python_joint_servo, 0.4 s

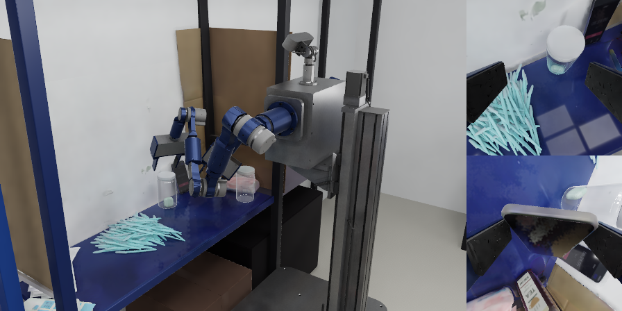R joints -76 116 52 -87 -22 80 -76, 443 58 121, 53 22 -82, 75 32 57, 81. L joints -117 -96 126 -115 0 108 -13, 530 212 232, 52 -18 -84, -40 -91 -6, 86. Camera -718 1445 906, 55 -76 -34, -81 -59 0
right.servo_j([-1.326, 2.025, 0.915, -1.526, -0.377, 1.404, -1.320])
right.gripper.move(0.081)
left.servo_j([-2.034, -1.682, 2.194, -2.003, -0.001, 1.886, -0.226])
left.gripper.move(0.086)

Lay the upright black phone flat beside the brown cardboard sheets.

right.servo_j([-1.359, 1.954, 0.651, -1.484, -0.450, 1.398, -1.712])
right.gripper.move(0.040)
